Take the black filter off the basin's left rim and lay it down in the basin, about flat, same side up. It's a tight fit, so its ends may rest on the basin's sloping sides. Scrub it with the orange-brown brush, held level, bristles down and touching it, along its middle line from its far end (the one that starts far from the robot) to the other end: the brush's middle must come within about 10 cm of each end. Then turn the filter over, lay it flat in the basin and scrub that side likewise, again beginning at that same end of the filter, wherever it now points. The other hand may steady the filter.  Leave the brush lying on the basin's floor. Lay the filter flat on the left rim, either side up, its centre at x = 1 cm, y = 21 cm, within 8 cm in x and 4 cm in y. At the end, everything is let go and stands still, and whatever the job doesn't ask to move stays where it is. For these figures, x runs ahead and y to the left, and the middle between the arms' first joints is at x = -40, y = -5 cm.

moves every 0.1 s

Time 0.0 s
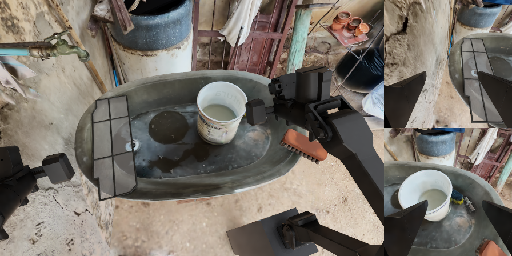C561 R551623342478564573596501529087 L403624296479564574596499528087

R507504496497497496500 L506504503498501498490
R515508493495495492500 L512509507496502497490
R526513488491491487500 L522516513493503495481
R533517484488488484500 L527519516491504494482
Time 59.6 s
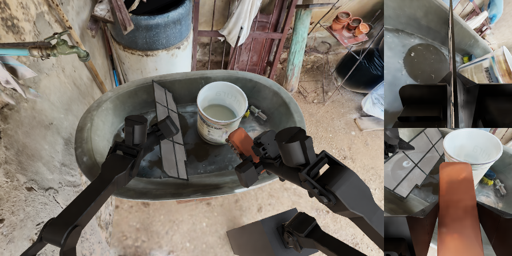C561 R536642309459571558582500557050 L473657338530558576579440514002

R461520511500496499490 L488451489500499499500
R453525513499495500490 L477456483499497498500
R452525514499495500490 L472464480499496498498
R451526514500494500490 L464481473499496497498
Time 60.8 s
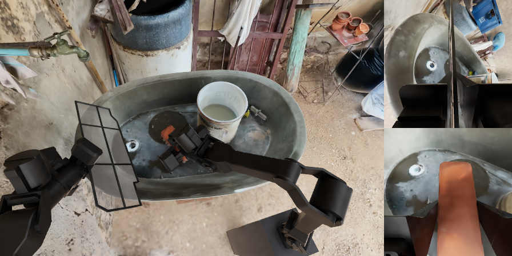C561 R481674331454572552575500566050 L426639306516557581561430537002

R460526525500504500490 L460500471500488497498
R472518518 L469499478500490498498
R485511510 L477500484500492499498
R494504504 L490500492500497500498
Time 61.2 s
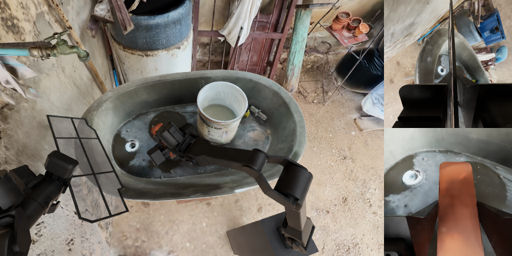C561 R471681337456572554577500564050 L414639299506557582554429545002

R498502501 L497500497
hold
hold
hold
R501505501497501497490 L501505500
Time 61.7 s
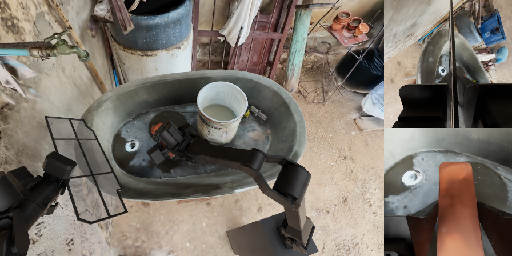C561 R471681337456572553577500564050 L414639298506557582554429545002

R502510501495502495490 L502510501
R502514500493502494490 L503517502502500500498
R501516499493502494490 L502522502502500501498
R501510500496501497490 L498521498500501502514
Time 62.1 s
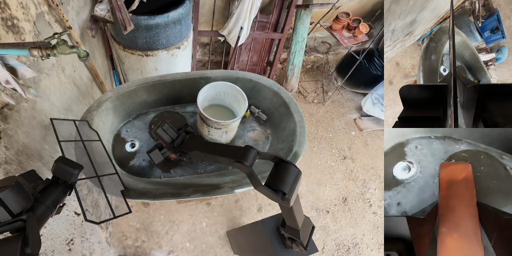C561 R472686337463579548579499562050 L415646299506555583556429543003

R500505499 L494515496500501502507
R500503499 L490517493499501503518
R500503499 L489517492499501504508
R501503500 L491518492500501504517
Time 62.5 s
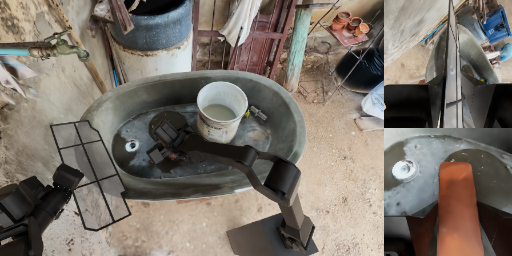C561 R472686337463580548579499562050 L411652296505557582559431543024

R500502499 L493520494501501504507
R500503499499500500514 L497522497501502503514
R500503499500500499510 L498523499501501503508
R501502500500500499525 L495515497501500503512
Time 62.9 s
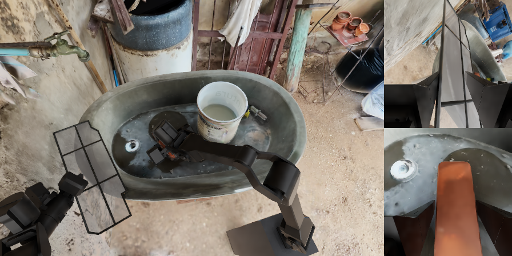C561 R472687338463580548579499561064 L410660294504556583562434541041

R500502499499500500511 L492506495500500503506
R501491498500500500510 L490485492499499505507
R504484497 L490470490498497505500
R506471494 L494456491497496507500
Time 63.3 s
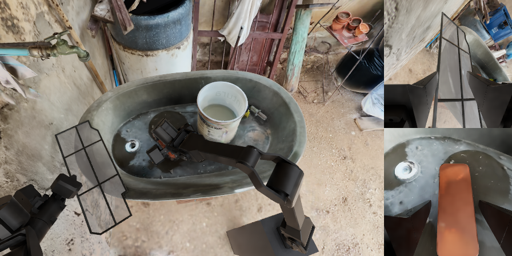C561 R473683336464580548579499562076 L406654291499557582566438543048

R508462492 L498452492496496508500
R516457488 L500463495497497506500
R523457485 L500478497498498503500
R529458483 L500492499
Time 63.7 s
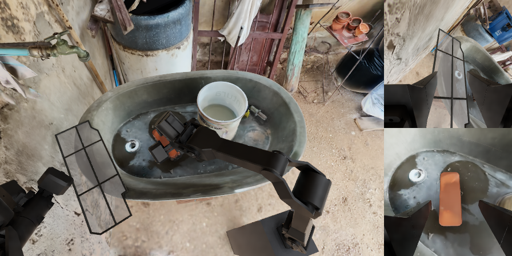C561 R479665331463580548579499561076 L405642289492560580568445548048

R531458482 L500497500
R531457482
R531457482
R524466485
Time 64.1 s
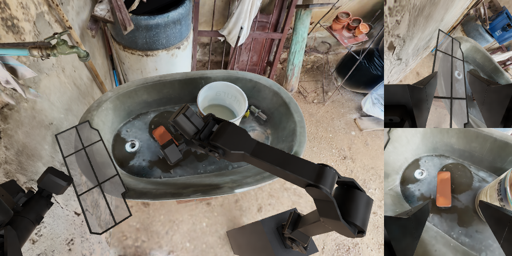C561 R491648324463580548579500561076 L405641289491560580569445548048

R517475489
R508489495
R503496498
hold
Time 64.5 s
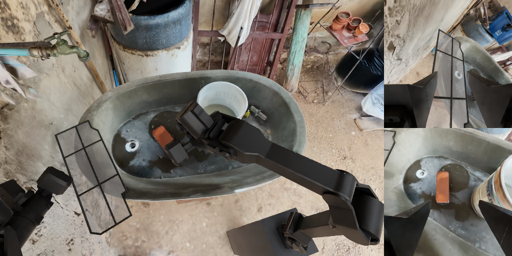C561 R494643322463580548579500561076 L405641289491560580569445548048

hold
hold
hold
hold
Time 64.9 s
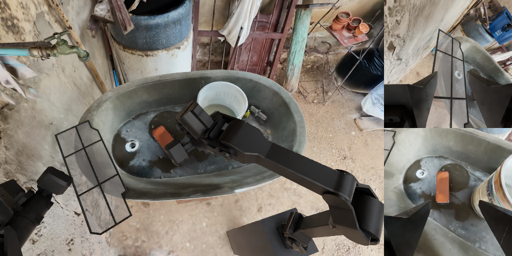C561 R494643322463580548579500561076 L405641290491560580569445548048

hold
hold
hold
hold
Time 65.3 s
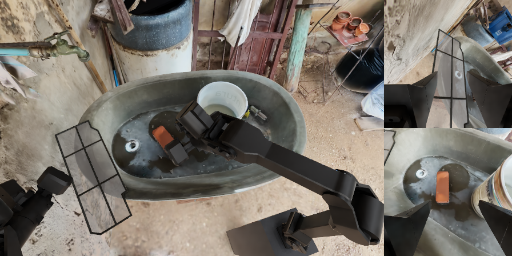C561 R494643322463580548579500561076 L405641290491560580569445548048

hold
hold
hold
hold
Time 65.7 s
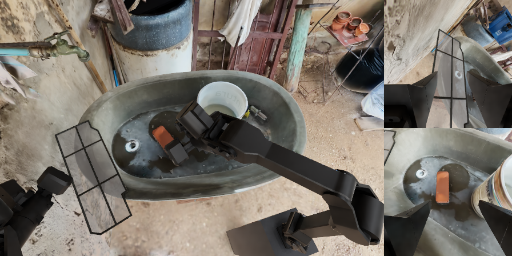C561 R494643322463580548579500561076 L405641290491560580569445548048

done
